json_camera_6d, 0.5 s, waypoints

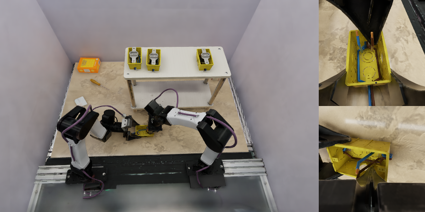R -54 140 996, -37 29 88, 93 17 33, 0. L -113 146 1012, 98 11 18, 0 86 -51, 60. Camera 983, 3 -50 -87
{"right": {"position": [-0.054, 0.140, 0.996], "rotation": [0.053, -0.943, 0.329, 0.929, 0.167, 0.330], "gripper": 0.000}, "left": {"position": [-0.113, 0.146, 1.012], "rotation": [0.208, -0.503, -0.839, 0.000, 0.858, -0.514], "gripper": 0.060}}

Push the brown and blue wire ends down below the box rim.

{"right": {"position": [-0.066, 0.135, 0.983], "rotation": [0.028, -0.940, 0.341, 0.908, 0.167, 0.384], "gripper": 0.000}, "left": {"position": [-0.113, 0.147, 1.012], "rotation": [0.208, -0.503, -0.839, 0.000, 0.857, -0.515], "gripper": 0.019}}
